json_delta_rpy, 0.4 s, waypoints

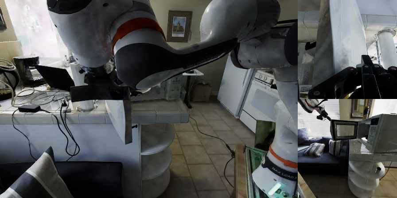R 640 306 584, 46 -58 -67, 79 62 1, 0. Camera 269 659 767, 45 -79 -42, -86 -51 2

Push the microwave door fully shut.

{"arm": {"position": {"x": -33.3, "y": -60.8, "z": -1.0}, "rotation": {"roll": -0.7, "pitch": 0.0, "yaw": 1.1}, "grip": 0.01}}
